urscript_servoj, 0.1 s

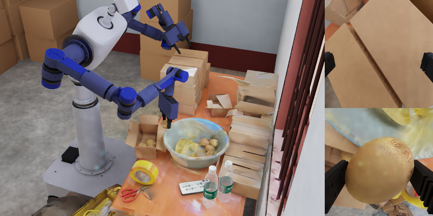R joints 15 83 13 -79 67 105 26, 438 -142 189, -2 -15 -99, 68 -72 10, 53. L joints 6 53 -56 -143 -50 125 -29, 353 422 352, 54 1 -84, -50 -80 -33, 82. Camera 923 -1533 1293, -28 78 -56, 94 34 0
servoj([0.2661, 1.4448, 0.2228, -1.3873, 1.1709, 1.8271, 0.4479]) # right
rq_move(90) # right
servoj([0.1084, 0.9299, -0.9724, -2.5042, -0.8777, 2.1856, -0.4996]) # left
rq_move(1) # left

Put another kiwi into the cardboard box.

rq_move(107) # right
